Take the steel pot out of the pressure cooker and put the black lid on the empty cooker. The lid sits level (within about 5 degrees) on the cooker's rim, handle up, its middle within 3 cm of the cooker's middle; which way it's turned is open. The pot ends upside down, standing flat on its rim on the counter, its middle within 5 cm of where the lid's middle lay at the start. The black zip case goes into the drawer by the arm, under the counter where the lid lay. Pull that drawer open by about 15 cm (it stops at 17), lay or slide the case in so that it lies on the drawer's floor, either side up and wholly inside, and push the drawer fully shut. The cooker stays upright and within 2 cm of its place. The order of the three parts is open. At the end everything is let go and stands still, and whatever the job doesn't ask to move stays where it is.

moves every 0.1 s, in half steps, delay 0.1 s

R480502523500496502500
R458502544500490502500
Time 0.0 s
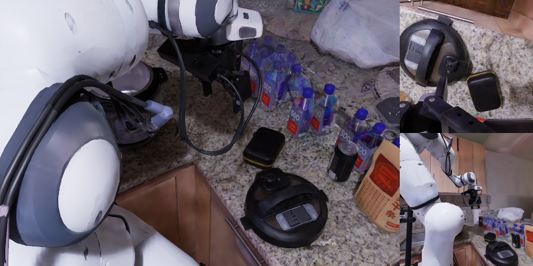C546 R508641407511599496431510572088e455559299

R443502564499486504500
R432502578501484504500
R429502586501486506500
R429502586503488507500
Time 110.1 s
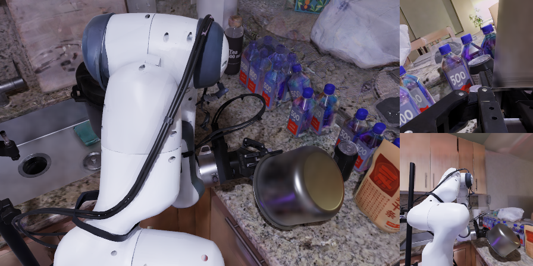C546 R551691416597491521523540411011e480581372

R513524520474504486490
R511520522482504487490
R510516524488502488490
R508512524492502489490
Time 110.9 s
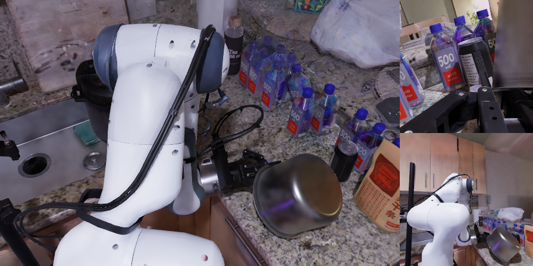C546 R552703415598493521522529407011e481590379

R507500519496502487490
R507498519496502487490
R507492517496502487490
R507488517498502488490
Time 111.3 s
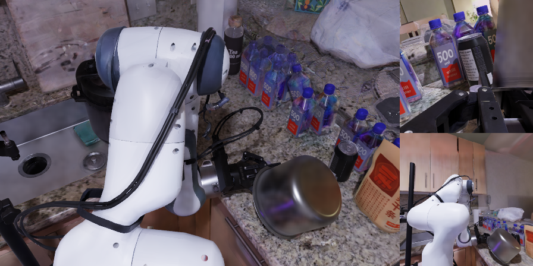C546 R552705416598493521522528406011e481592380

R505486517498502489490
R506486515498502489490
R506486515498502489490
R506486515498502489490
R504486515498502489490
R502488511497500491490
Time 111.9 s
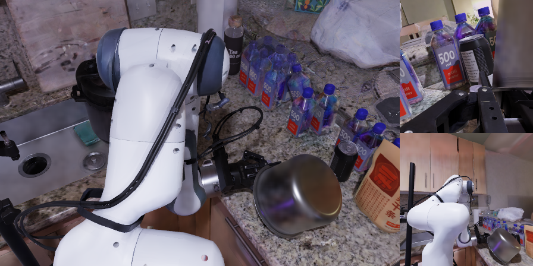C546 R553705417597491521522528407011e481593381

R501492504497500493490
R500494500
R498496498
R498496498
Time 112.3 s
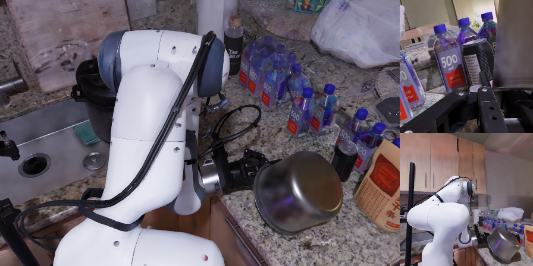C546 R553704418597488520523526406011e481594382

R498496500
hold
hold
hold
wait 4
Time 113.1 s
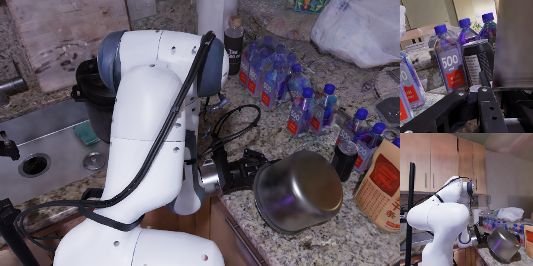C546 R553704418597488521523526406011e481594382

hold
R505502495
R511504492499502504490
R516508488
R518512489499500508490
R514516490499500508514
R511518494500500510500
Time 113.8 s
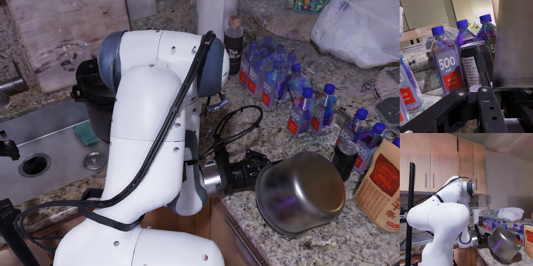C546 R555704417597488520522525406011e481594382

R506520499500498510509
R504526501500498512500
R502544500494496523500
R502560502489496533500
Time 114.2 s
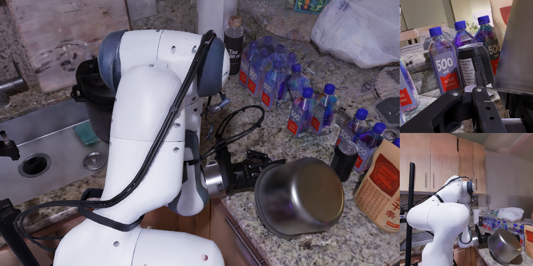C546 R556703416597488519522523405019e481593381

R502568500483496540500
R504568499483498542500
R503568496483498544500
R501568496483498544500
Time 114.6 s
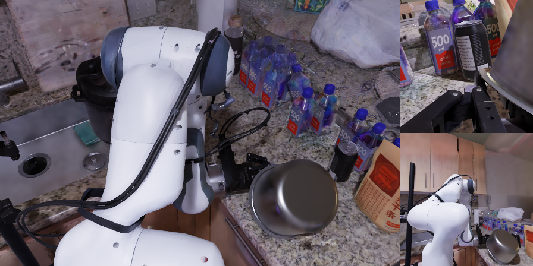C546 R556709417598500521520518404019e483591379

R499568496483496544500
R497568495481496543500
R495568495481498543500
R493566495483498542500
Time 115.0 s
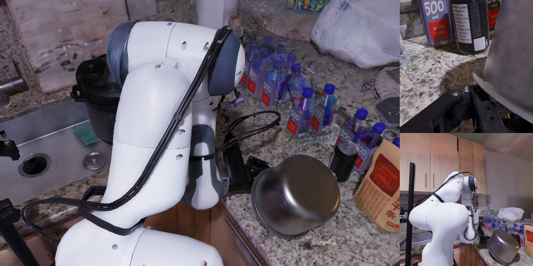C546 R556717417596521520518510402019e487587376

R484552501489498533500
R477538506494498523500
R468530511499498518495
R459526514502500514495
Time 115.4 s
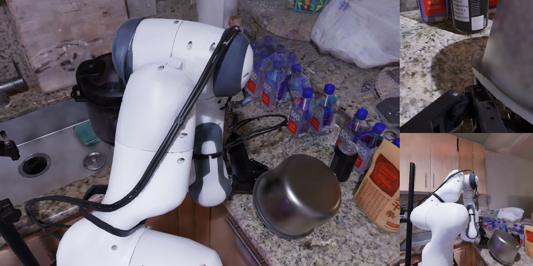C546 R556722416593532519518504402019e489585373

R455524513502500514493
R454522511502502512500
R452520510502504512500
R447518512502504511500
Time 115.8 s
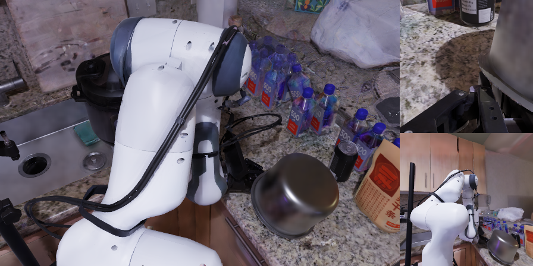C546 R551723418592534520520504402011e488585373

R445516515503504509500
R445514515503504509500
R447514516503504509500
R449514516503504507500
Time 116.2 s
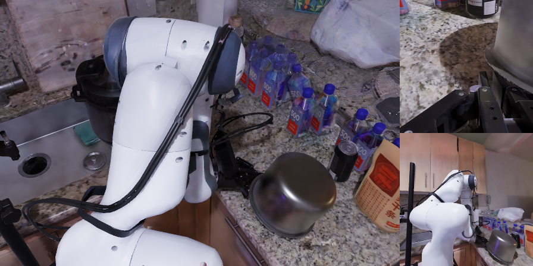C546 R546723420591535520520504402011e486585374

R449512516503506507500
R449512516503506507500
R449502514501506508500
R449492514498508512500
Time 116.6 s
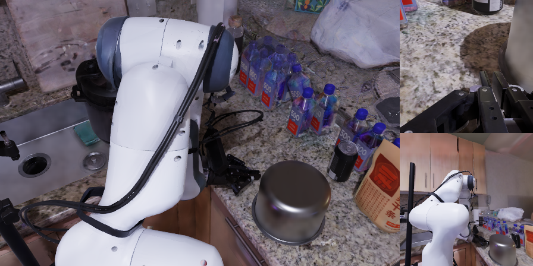C546 R539722422592535520520504402011e483584374

R451466512495510515500
R453444513493512519500
R460430510494514523514
R465428504496516526514
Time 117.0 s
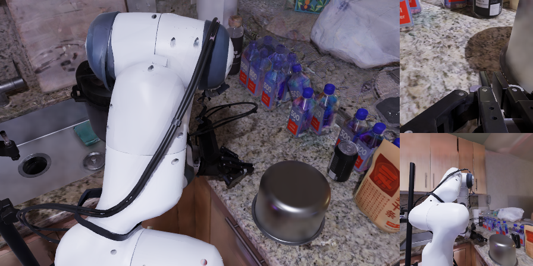C546 R533716424592537515516500401012e481580370

R474430498497518528532
R479434492501518531522
R483438491503518531540
R485440493503518531535
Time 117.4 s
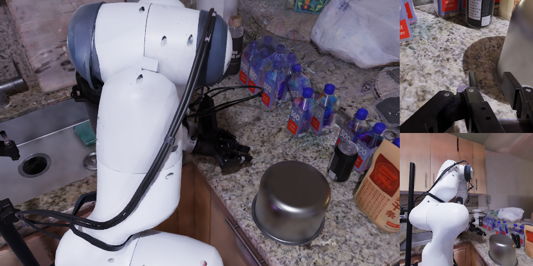C546 R531702425589544506508498400036e480571359

R485440493503518531540
R484440497505518531539
R484462501506514525530
R485486504507508517521
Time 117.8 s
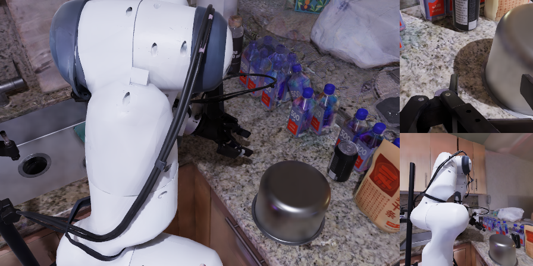C546 R531691424585553497498497400071e479564349

R485508506506504513512
R483522503506502513500
R483526505506502513500
R485524508506502511500
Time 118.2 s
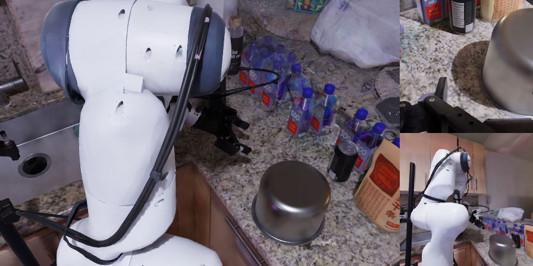C546 R531688423583555496497498400088e478562345

R490518509505502509500
R493512505503502505500
R497508506
R497506504
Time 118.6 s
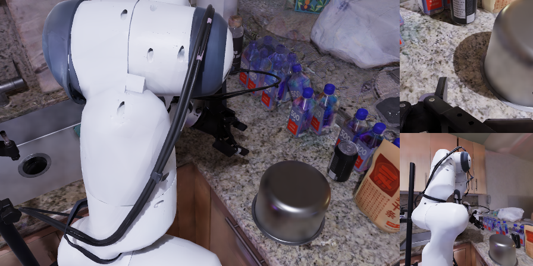C546 R530689424581559497497499400088e479562345

R499506504
R499504504
R499504504
R501502504
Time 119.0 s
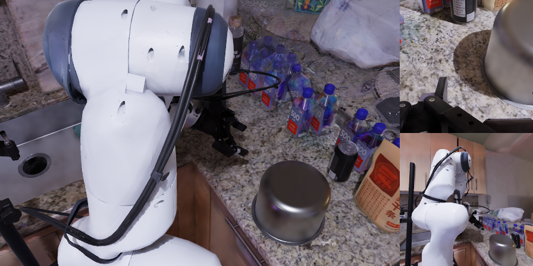C546 R529690424581559497496499400088e479563345

R501500504
R501500504
hold
hold
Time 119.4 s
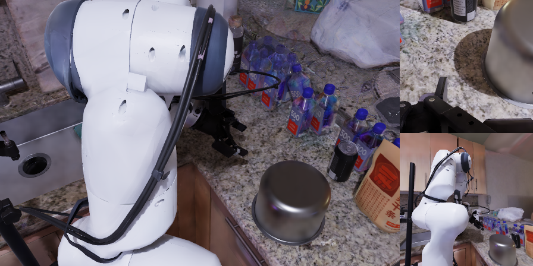C546 R529690424581559497496500400088e479563346

hold
hold
hold
hold
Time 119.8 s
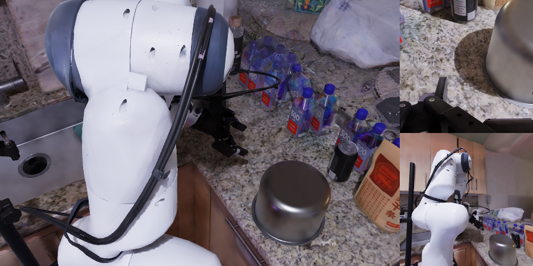C546 R529691424581559497496500400088e479563346

hold
hold
hold
hold
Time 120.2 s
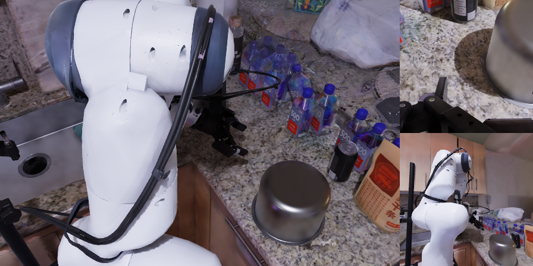C546 R529691424581559496496500400088e479563346

hold
hold
hold
hold
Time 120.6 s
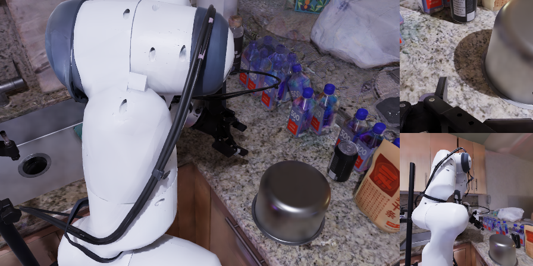C546 R529690424581559496496500400088e479563346

done
